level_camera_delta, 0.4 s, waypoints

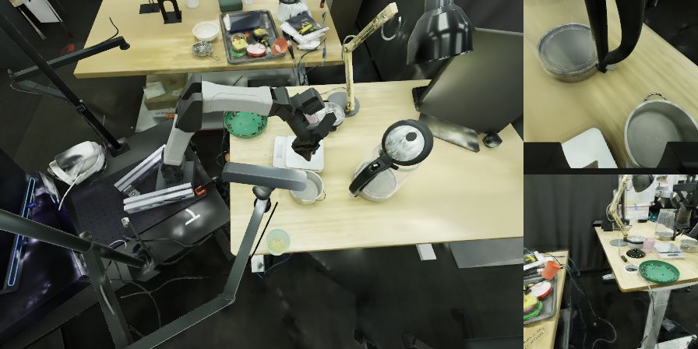R 165 722 448, 58 71 -40, -56 -1 -83, 31. Camera 831, 0 89 46, 100 0 0

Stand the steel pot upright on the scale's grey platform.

R517540461501508498499
